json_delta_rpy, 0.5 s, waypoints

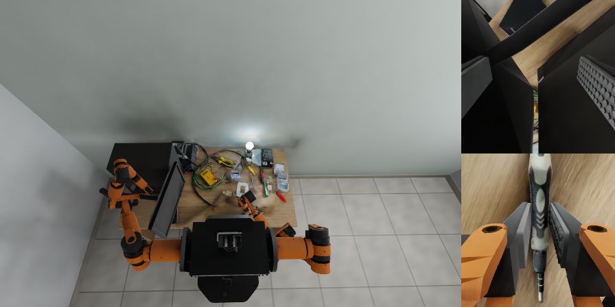R 317 -149 20, 10 -23 -97, -90 -43 0, 16. L 348 463 394, 2 -3 -100, 66 75 -1, 72. Camera -101 5 1530, 52 -2 -86, -2 -100 1

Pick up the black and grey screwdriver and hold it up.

{"right": {"position": {"x": -7.6, "y": 16.4, "z": 93.1}, "rotation": {"roll": 0.1, "pitch": -0.2, "yaw": 0.2}, "grip": 0.00}}
